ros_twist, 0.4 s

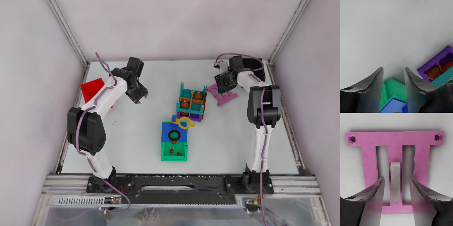R 514 -247 31, 46 26 -85, 50 -86 1, 36. L 376 177 152, 39 4 -92, 63 -74 23, 29. Camera -174 13 968, 50 3 -87, 1 -100 -3

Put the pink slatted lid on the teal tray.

right_twist: {linear: {x: 0.000, y: 0.000, z: 0.000}, angular: {x: 0.00, y: 0.00, z: 0.00}}
right_gripper: {position: 0.035}
left_twist: {linear: {x: 0.001, y: -0.001, z: 0.001}, angular: {x: 0.00, y: 0.00, z: 0.00}}
left_gripper: {position: 0.030}
